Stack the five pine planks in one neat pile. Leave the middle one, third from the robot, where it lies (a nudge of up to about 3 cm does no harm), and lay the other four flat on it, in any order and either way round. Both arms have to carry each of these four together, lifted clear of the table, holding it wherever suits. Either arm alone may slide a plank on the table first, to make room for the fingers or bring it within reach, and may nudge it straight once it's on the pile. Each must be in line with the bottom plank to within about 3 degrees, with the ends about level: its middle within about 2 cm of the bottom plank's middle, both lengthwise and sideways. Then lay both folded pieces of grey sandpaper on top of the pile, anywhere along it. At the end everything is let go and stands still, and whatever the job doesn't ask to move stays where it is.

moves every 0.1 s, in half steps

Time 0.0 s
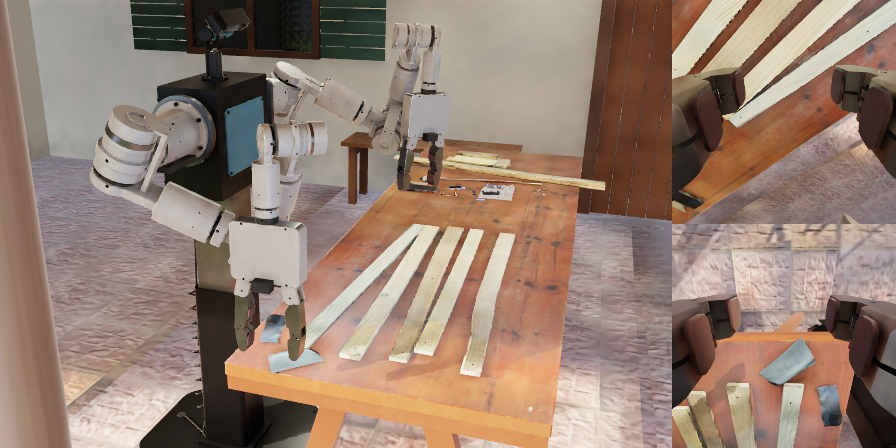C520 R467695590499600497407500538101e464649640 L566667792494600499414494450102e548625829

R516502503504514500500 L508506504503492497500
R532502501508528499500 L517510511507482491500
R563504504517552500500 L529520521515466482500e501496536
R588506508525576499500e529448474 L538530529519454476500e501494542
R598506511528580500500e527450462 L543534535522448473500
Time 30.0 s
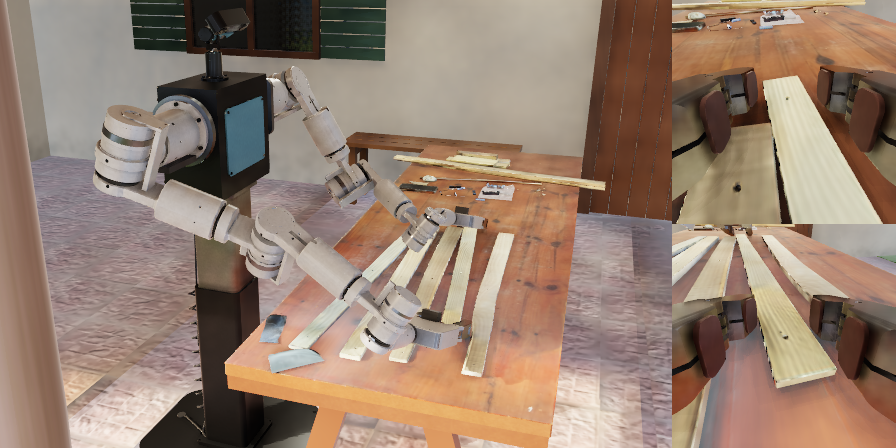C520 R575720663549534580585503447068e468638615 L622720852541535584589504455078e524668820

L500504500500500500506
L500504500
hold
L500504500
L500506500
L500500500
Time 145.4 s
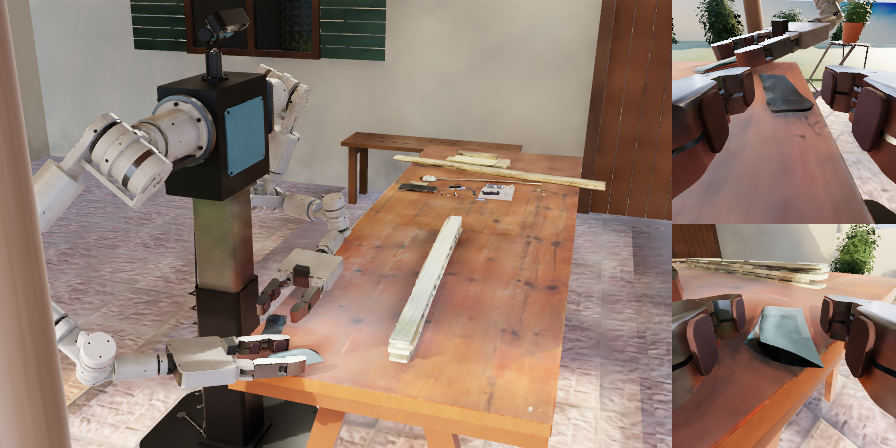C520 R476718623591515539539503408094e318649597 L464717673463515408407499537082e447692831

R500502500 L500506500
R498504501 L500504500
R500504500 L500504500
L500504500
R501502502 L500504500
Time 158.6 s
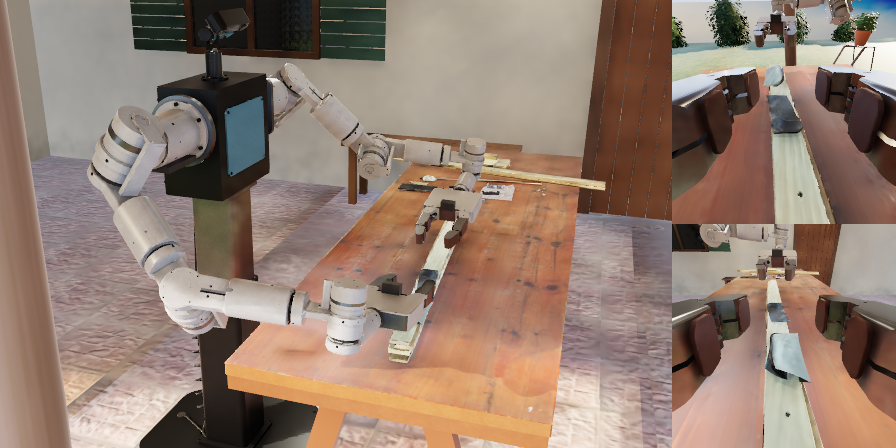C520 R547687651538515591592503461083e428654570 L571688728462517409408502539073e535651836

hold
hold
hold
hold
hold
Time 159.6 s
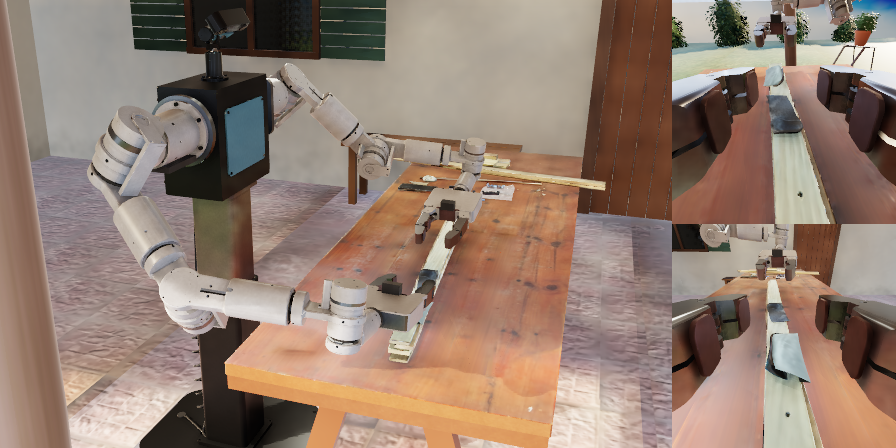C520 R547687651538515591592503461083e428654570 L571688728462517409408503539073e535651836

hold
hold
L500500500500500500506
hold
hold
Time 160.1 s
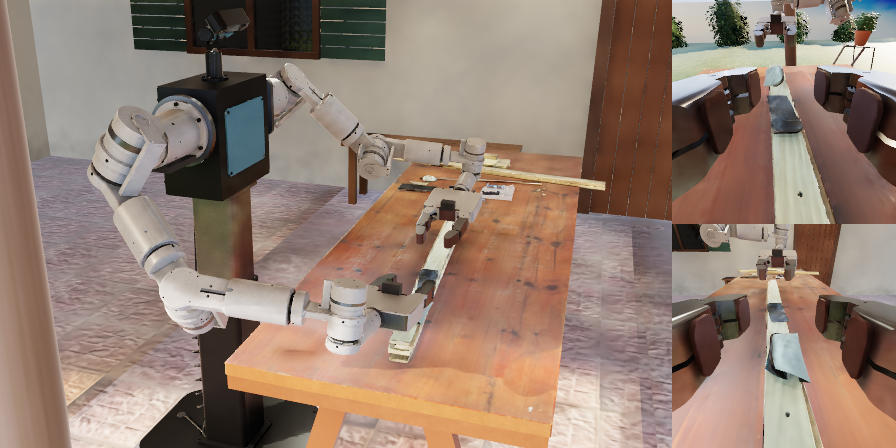C520 R547687651538515591592503461083e428654570 L571688728462517409408503539072e535651836

L500500500500500500505
hold
hold
L500500500500500500506
hold
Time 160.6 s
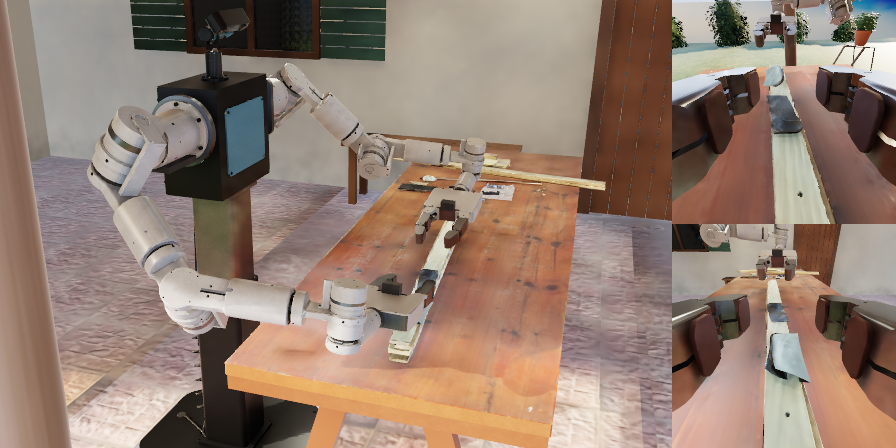C520 R547687651538515591592503461083e428654570 L571688728462517409408503539070e535651836

hold
L500502500500500500506
hold
hold
L500500500500500500505
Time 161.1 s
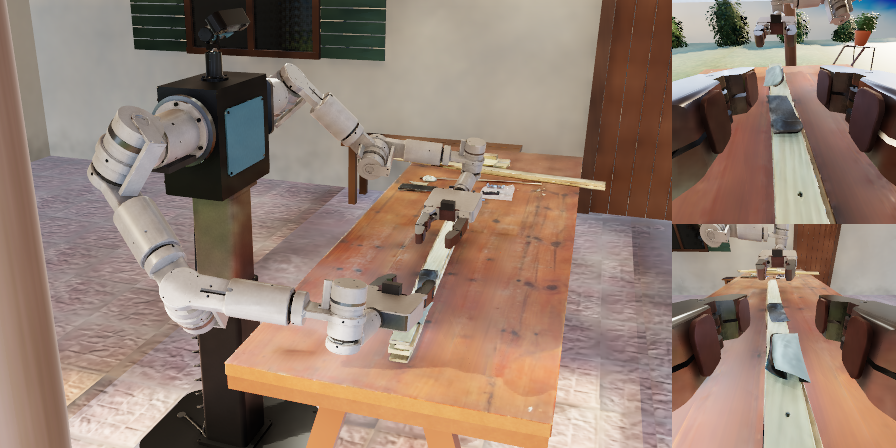C520 R547687651538515591592503461083e428654570 L571688728462517409408503539074e535651836

hold
hold
L500500500500500500506
hold
hold
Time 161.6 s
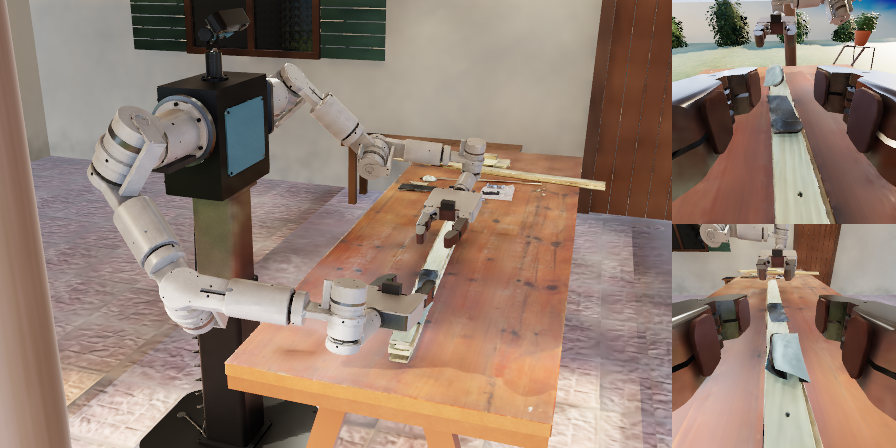C520 R547687651538515591592503461083e428654570 L571688728462517409408503539072e535651836

L500500500500500500505
hold
hold
hold
hold
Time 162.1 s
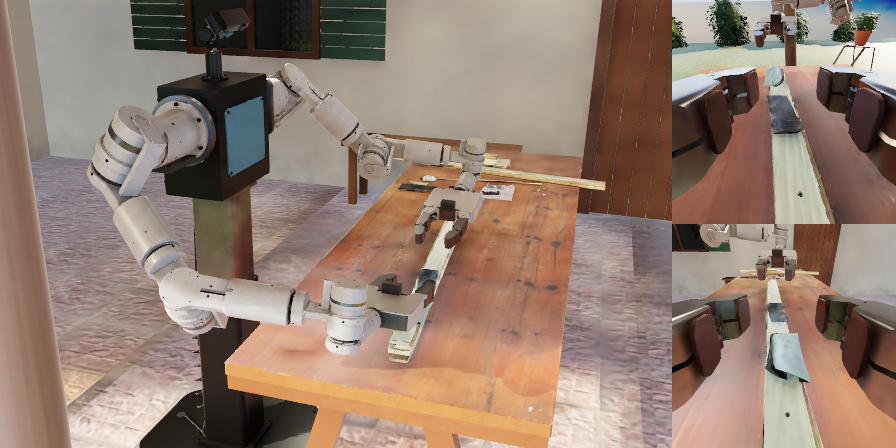C520 R547687651538515591592503461083e428654570 L571688728462517409408503539072e535651836

hold
hold
hold
hold
hold
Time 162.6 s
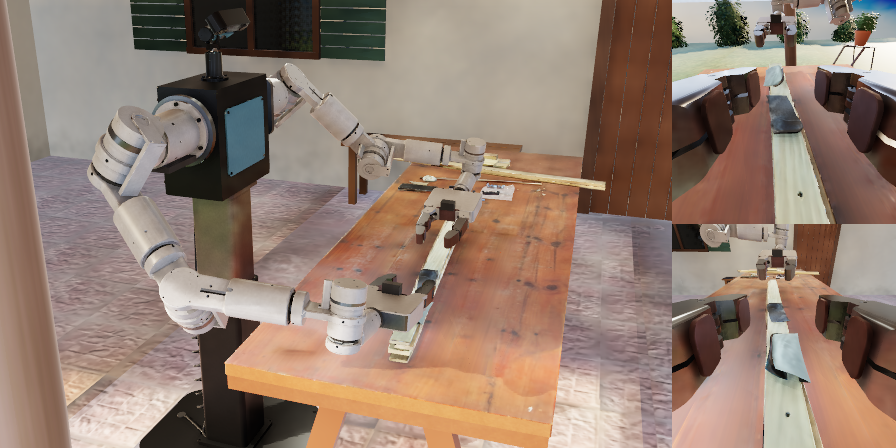C520 R547687651538515591592503461083e428654570 L571688728462517409408503539073e535651836

L500500500500500500505
hold
hold
L500500500500500500505
hold
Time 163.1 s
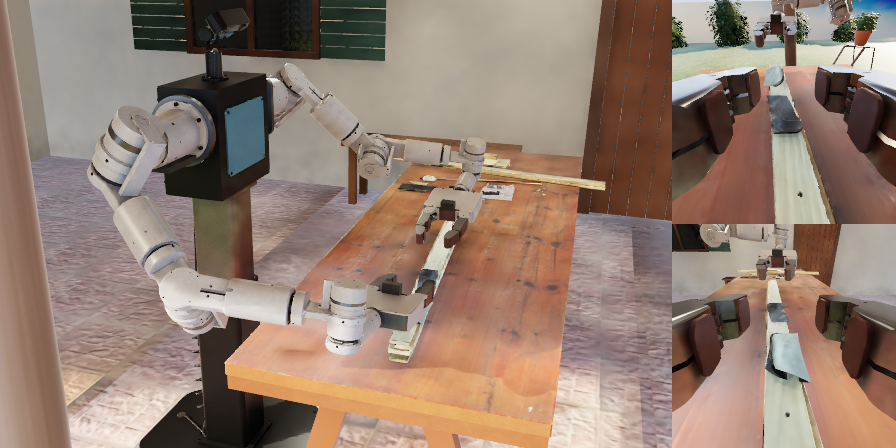C520 R547687651538515591592503461083e428654570 L571688728462517409408503539069e535651836

hold
L500500500500500500506
hold
hold
L500500500500500500506
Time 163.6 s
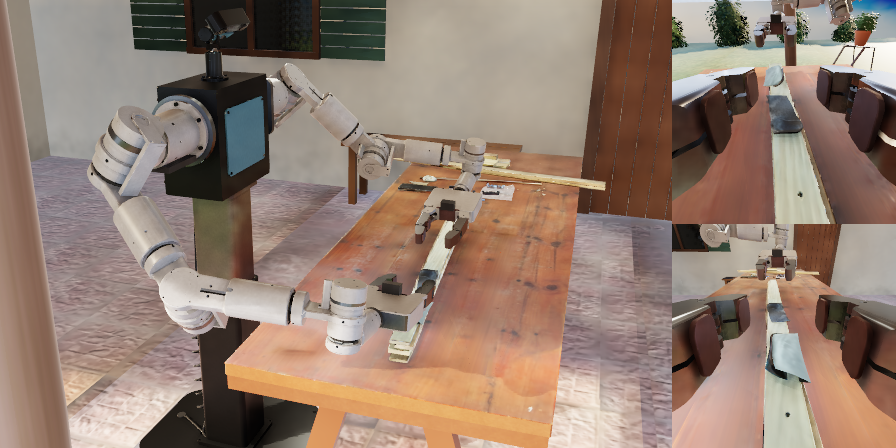C520 R547687651538515591592503461083e428654570 L571688728462517409408503539073e535651836

hold
hold
L500500500500500500506
hold
hold
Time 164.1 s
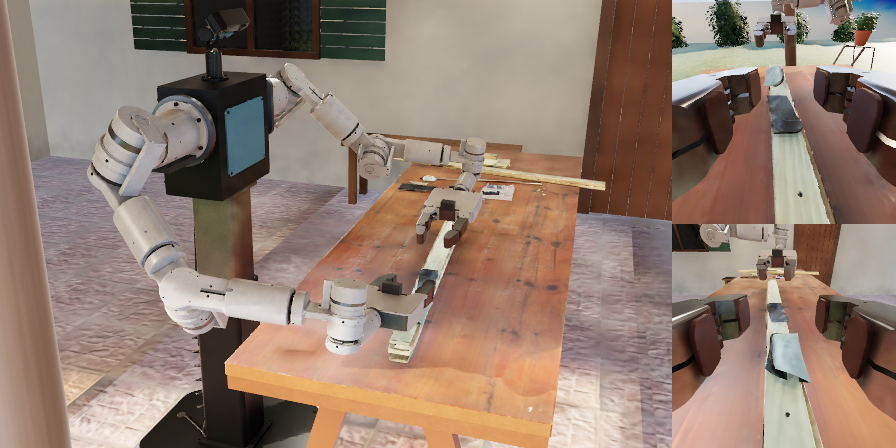C520 R547687651538515591592503461083e428654570 L571688728462517409408503539072e535651836

L500500500500500500506
hold
hold
L500500500500500500505
hold
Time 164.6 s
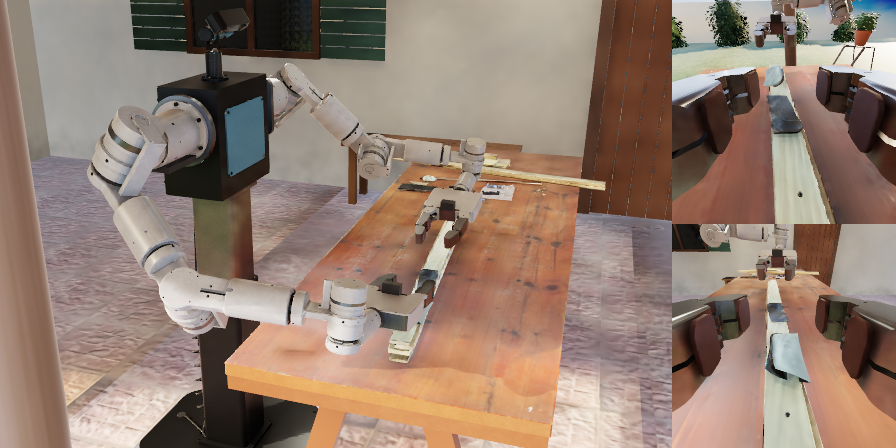C520 R547687651538515591592503461083e428654570 L571688728462517409408503539071e535651836

hold
L500500500500500500505
hold
hold
hold
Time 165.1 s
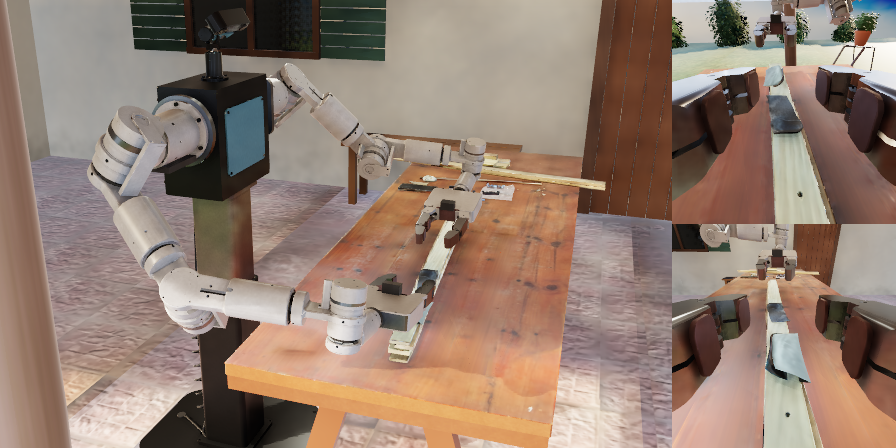C520 R547687651538515591592503461083e428654570 L571688728462517409408502539073e535651836

hold
hold
hold
hold
hold
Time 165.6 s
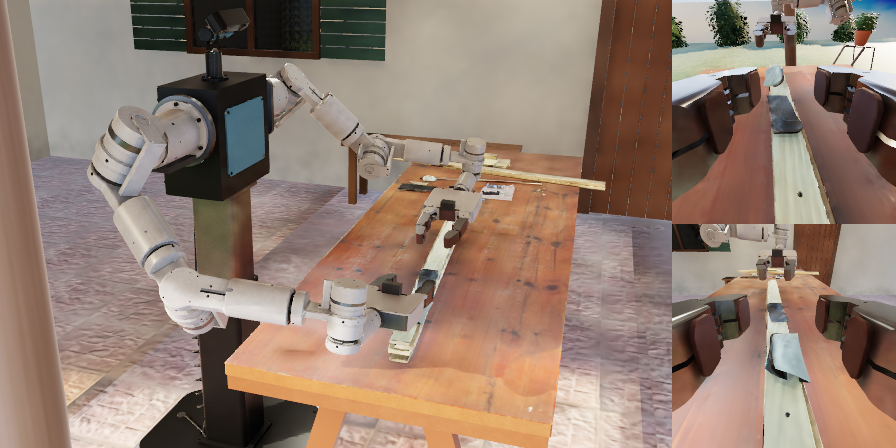C520 R547687651538515591592503461083e428654570 L571688728462517409408502539071e535651836

hold
hold
hold
hold
hold
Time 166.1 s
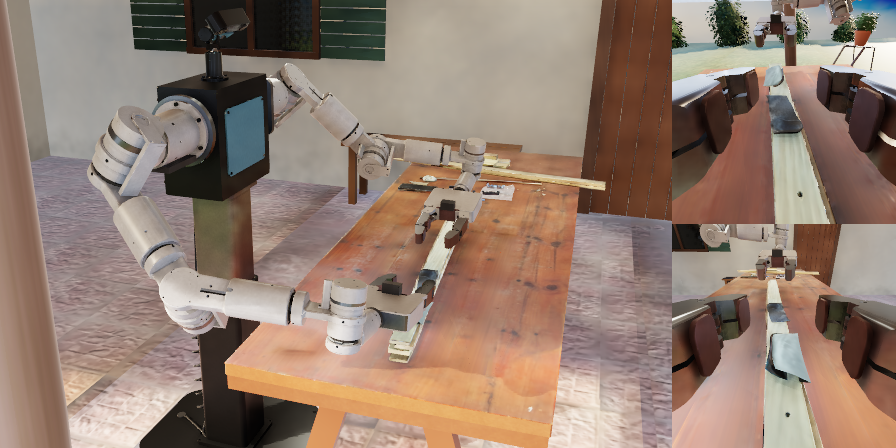C520 R547687651538515591592503461083e428654570 L571688728462517409408502539072e535651836

hold
hold
hold
hold
hold
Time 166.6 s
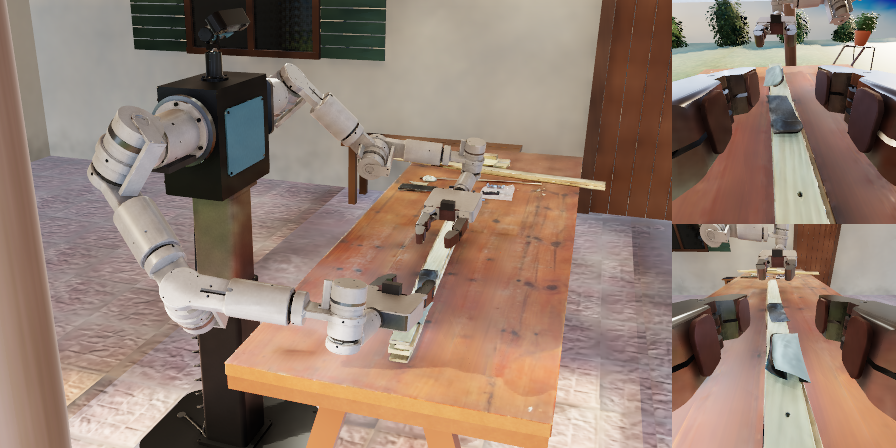C520 R547687651538515591592503461083e428654570 L571688728462517409408502539073e535651836

hold
hold
hold
hold
hold
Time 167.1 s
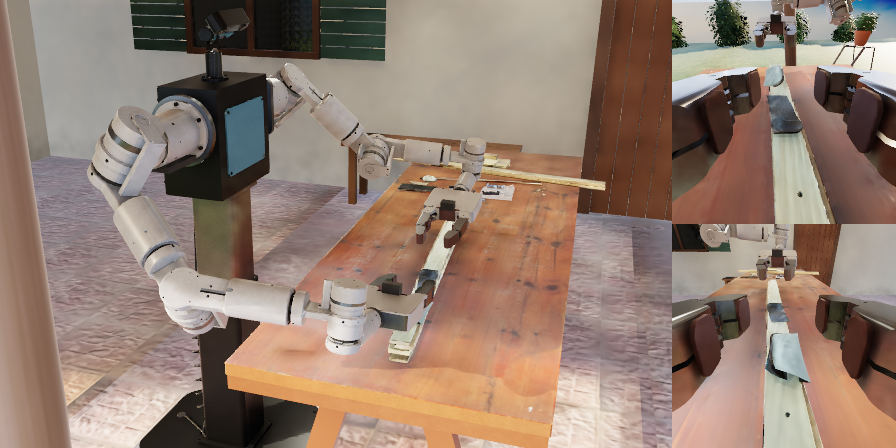C520 R547687651538515591592503461083e428654570 L571688728462517409408502539071e535651836

hold
hold
hold
hold
L500498500500500500505
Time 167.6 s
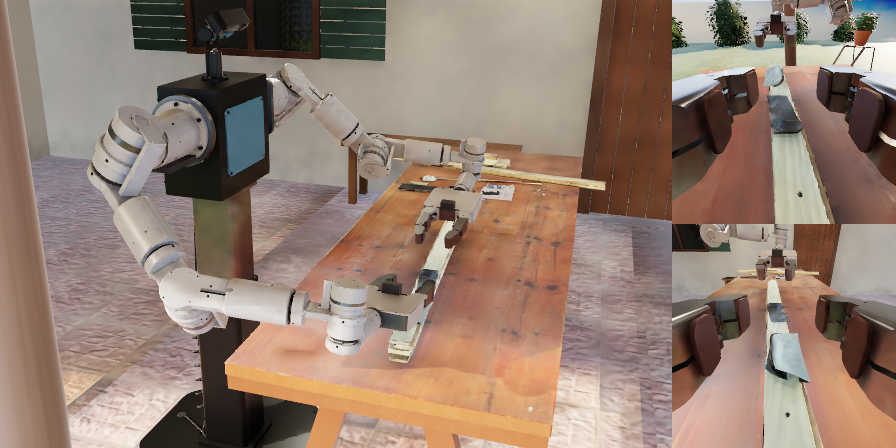C520 R547687651538515591592503461083e428654570 L571688728462517409408502539073e535651836

hold
hold
L500500500500500500505
hold
hold
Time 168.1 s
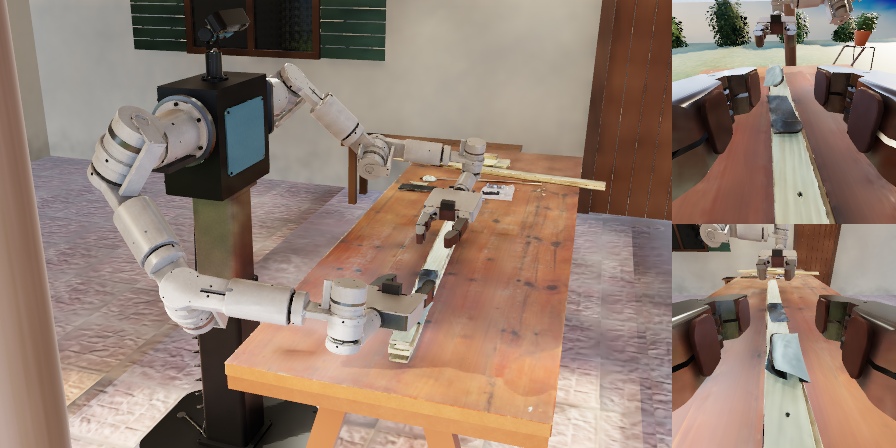C520 R547687651538515591592503461083e428654570 L571688728462517409408502539072e535651836

L500500500500500500505
hold
hold
L500500500500500500506
hold
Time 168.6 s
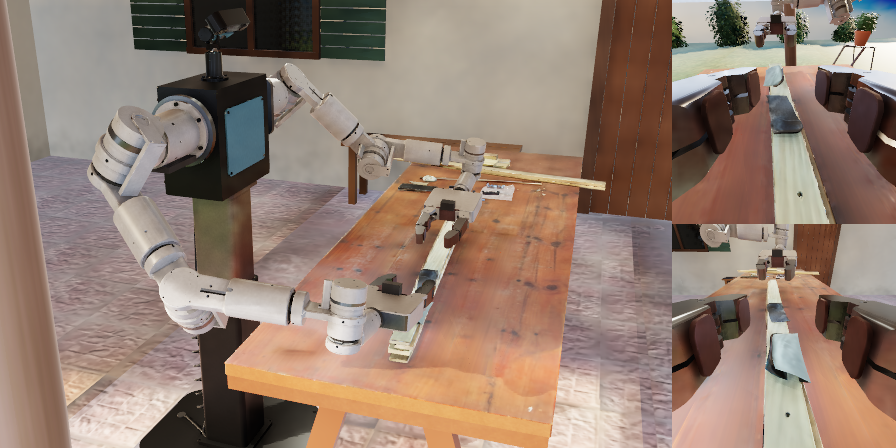C520 R547687651538515591592503461083e428654570 L571688728462517409408502539070e535651836

hold
L500500500500500500506
hold
hold
L500500500500500500505
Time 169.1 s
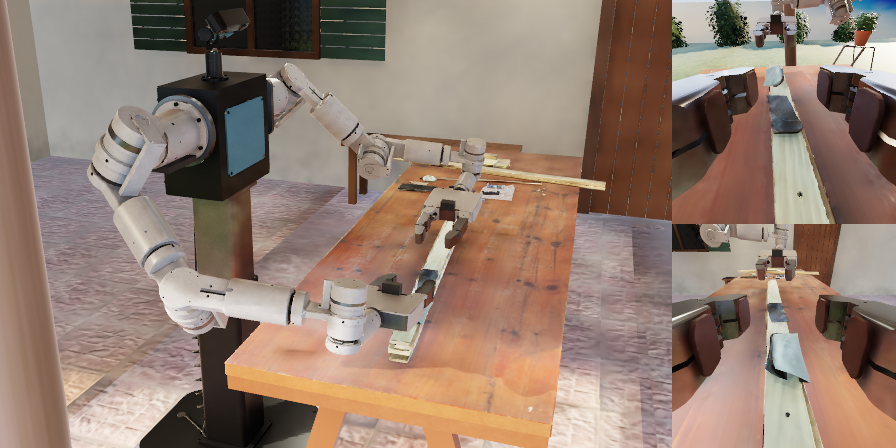C520 R547687651538515591592503461083e428654570 L571688728462517409408502539074e535651836

hold
hold
L500500500500500500506
hold
hold
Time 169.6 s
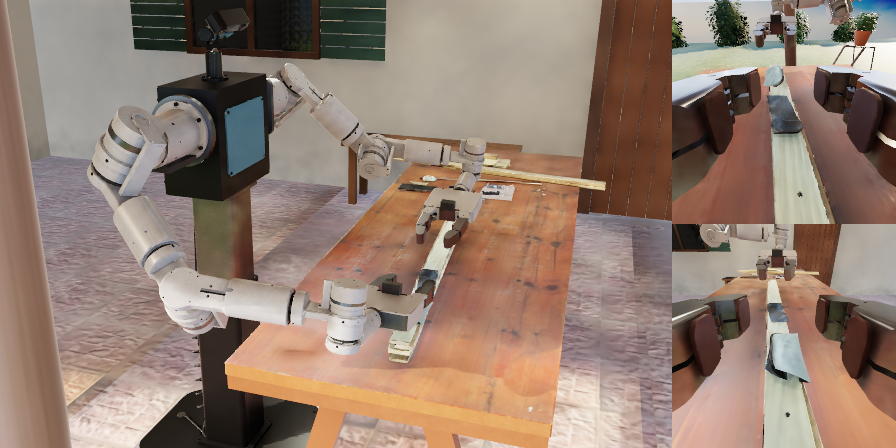C520 R547687651538515591592503461083e428654570 L571688728462517409408502539071e535651836

L500500500499500498505
hold
hold
hold
hold
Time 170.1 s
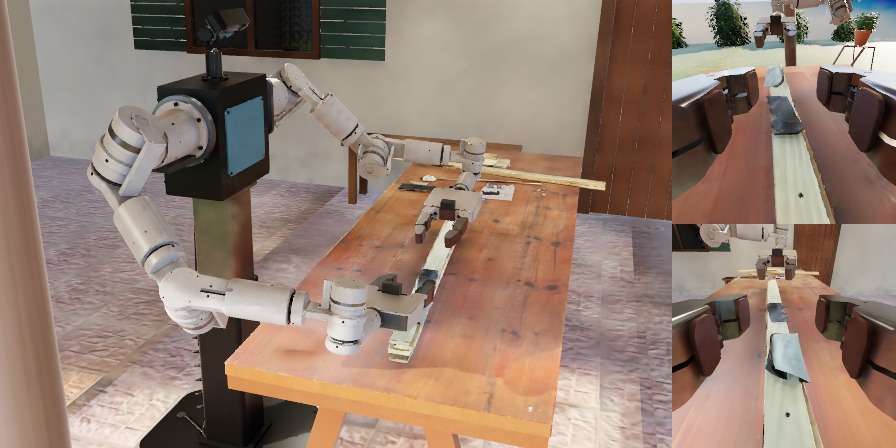C520 R547687651538515591592503461083e428654570 L571688728462517409408503539072e535651836

hold
hold
L500500500500500500505
hold
hold
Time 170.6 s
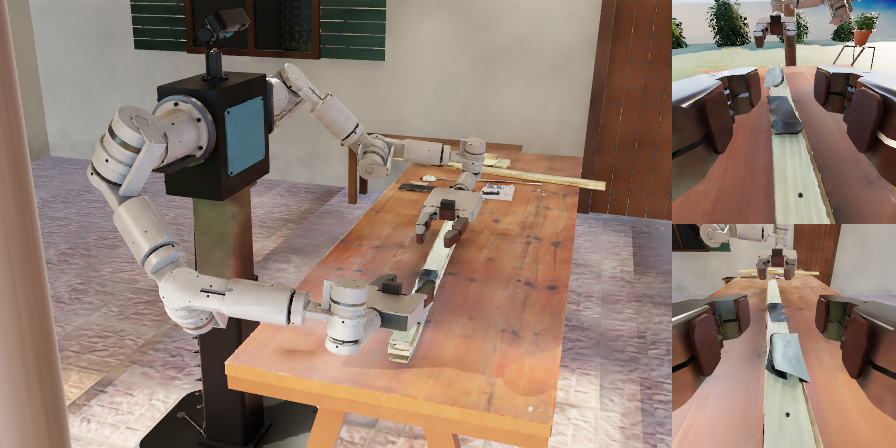C520 R547687651538515591592503461083e428654570 L571688728462517409408503539072e535651836

L500500500500500500506
hold
hold
L500500500500500500505
hold
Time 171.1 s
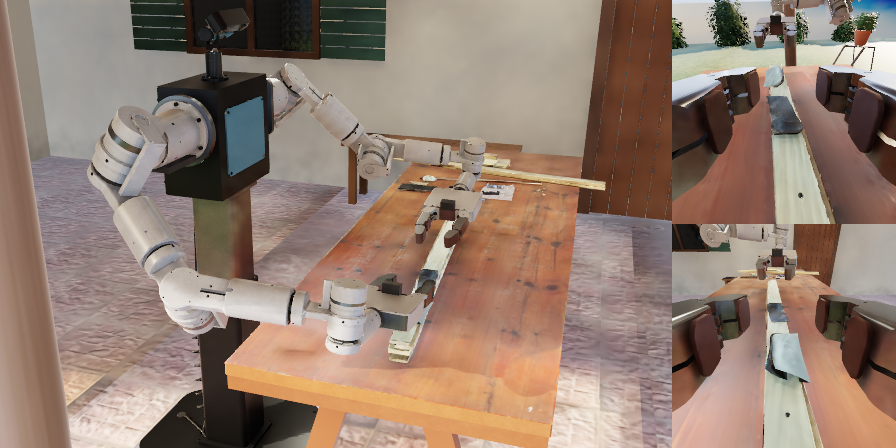C520 R547687651538515591592503461083e428654570 L571688728462517409408503539070e535651836

hold
L500500500500500500506
hold
hold
hold
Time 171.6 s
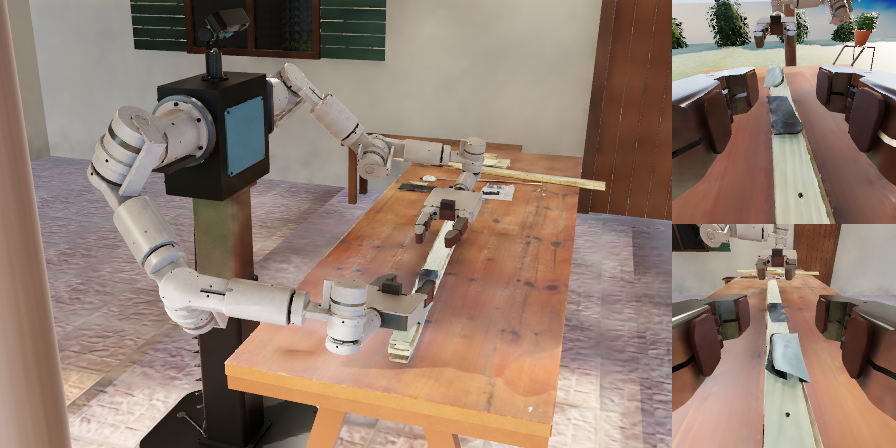C520 R547687651538515591592503461083e428654570 L571688728462517409408503539074e535651836

hold
hold
hold
hold
hold
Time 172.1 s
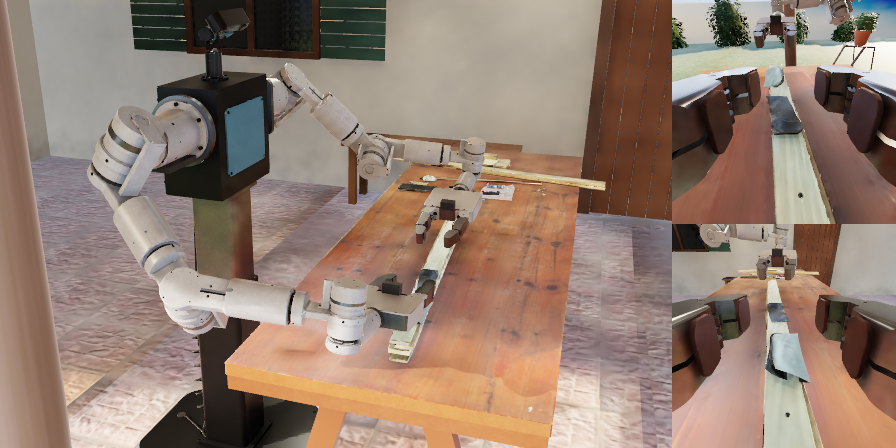C520 R547687651538515591592503461083e428654570 L571688728462517409408503539070e535651836

hold
L500500500500500500505
hold
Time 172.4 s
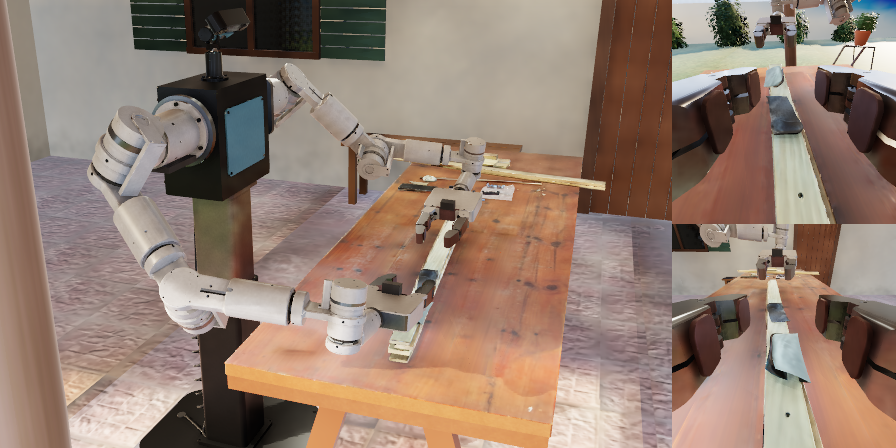C520 R547687651538515591592503461083e428654570 L571688728462517409408503539070e535651836

done
